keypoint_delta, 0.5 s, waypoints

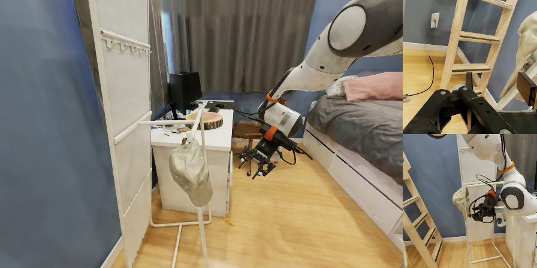R 164 366 487, -68 28 -67, -72 -38 57, 56. Camera 481, -1 39 92, 100 3 0

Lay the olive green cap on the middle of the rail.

R456658491430364536481404569
